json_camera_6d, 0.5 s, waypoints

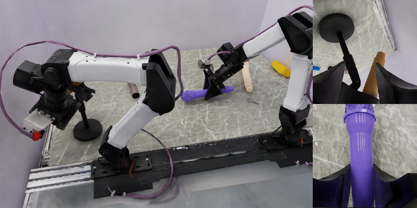R 214 -41 1051, -77 57 27, -16 -59 79, 33. L -300 16 769, -33 48 81, -88 -47 -8, 55. Camera 687, -1 -76 -65
{"right": {"position": [0.214, -0.041, 1.051], "rotation": [-0.613, -0.564, -0.553, -0.164, -0.594, 0.788], "gripper": 0.033}, "left": {"position": [-0.300, 0.016, 0.769], "rotation": [-0.346, 0.739, -0.578, -0.879, -0.471, -0.077], "gripper": 0.055}}

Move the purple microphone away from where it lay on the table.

{"right": {"position": [0.206, -0.033, 1.052], "rotation": [-0.535, -0.577, -0.618, -0.209, -0.618, 0.758], "gripper": 0.000}, "left": {"position": [-0.294, 0.018, 0.774], "rotation": [-0.330, 0.765, -0.552, -0.901, -0.429, -0.056], "gripper": 0.055}}
